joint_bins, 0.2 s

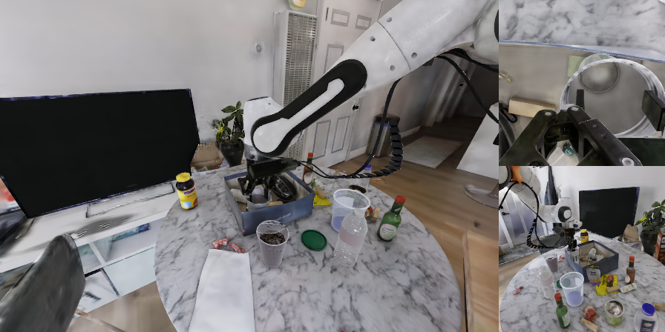R joints 8 44 5 -85 -3 131 35, 699 148 132, -1 1 -100, 38 93 1, 61. Camera 330 532 530, 65 -61 -44, -69 -72 -3

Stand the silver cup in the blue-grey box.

128 129 128 128 128 129 128 178
